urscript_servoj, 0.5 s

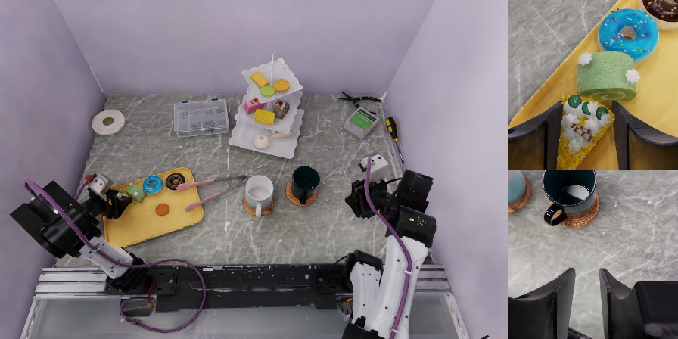R joints -23 36 48 -61 -38 -35, 180 -286 196, 72 36 -59, 45 -89 0, 27. L joints 52 95 36 -22 69 80, 264 402 32, 77 -54 -35, -57 -82 1, 45. Camera -183 4 944, 52 -3 -86, -1 -100 2
servoj([-0.4065, 0.6357, 0.8412, -1.0606, -0.6576, -0.6078]) # right
rq_move(178) # right
servoj([0.9106, 1.6603, 0.6210, -0.3854, 1.2031, 1.3987]) # left
rq_move(129) # left

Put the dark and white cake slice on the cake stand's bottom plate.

rq_move(176) # right
servoj([0.9029, 1.5034, 0.7238, -0.6422, 1.2053, 1.3770]) # left
rq_move(159) # left
